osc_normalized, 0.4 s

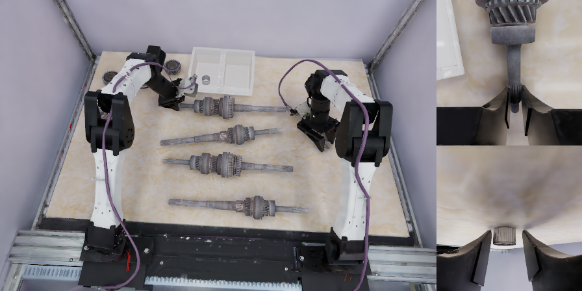R 373 -337 14, -26 -20 -95, 63 -78 -1, 48. L 504 187 24, 5 -56 -83, -99 5 -10, 17. Camera -81 16 840, 46 2 -89, 4 -100 0

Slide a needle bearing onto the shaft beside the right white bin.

[0.004, -0.001, 0.005, 0.000, 0.000, 0.000, -0.06, 0.002, -0.001, 0.000, 0.000, 0.000, 0.000, 1.00]
